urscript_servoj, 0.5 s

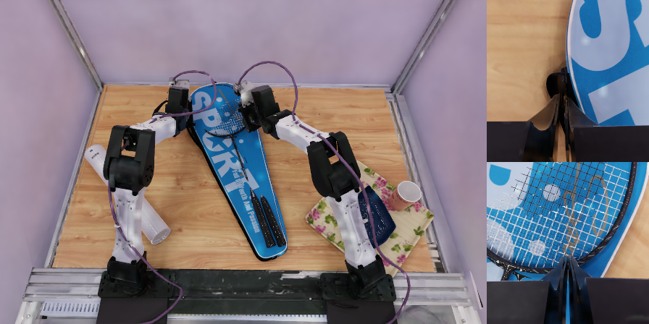R joints 28 139 108 -7 -9 -7, 546 11 50, 62 50 -61, 63 -78 1, 0. L joints -11 131 90 -1 -9 -9, 571 226 25, 75 3 -66, 5 -100 0, 4. Camera -162 14 982, 50 0 -86, 1 -100 1
servoj([0.4936, 2.4298, 1.8864, -0.1242, -0.1492, -0.1236]) # right
rq_move(255) # right
servoj([-0.1868, 2.2783, 1.5646, -0.0106, -0.1624, -0.1498]) # left
rq_move(244) # left

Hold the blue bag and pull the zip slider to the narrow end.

servoj([0.4968, 2.4310, 1.8715, -0.1419, -0.1521, -0.1152]) # right
servoj([-0.2600, 2.1347, 1.3276, 0.0376, -0.2150, -0.1949]) # left
rq_move(255) # left
